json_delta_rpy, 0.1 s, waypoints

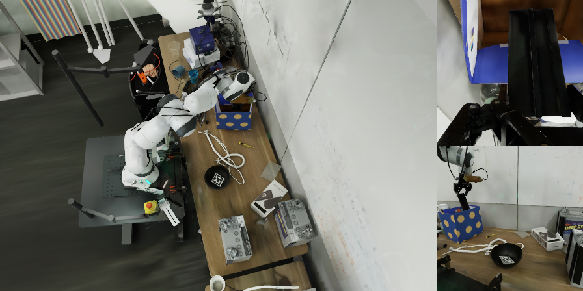R 598 449 327, 2 38 -92, -100 9 2, 65. Camera 378 -762 1980, 3 46 -89, 100 -8 0

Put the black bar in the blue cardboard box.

{"arm": {"position": {"x": -1.1, "y": -3.4, "z": -27.5}, "rotation": {"roll": -1.8, "pitch": -0.7, "yaw": 2.0}, "grip": 0.30}}
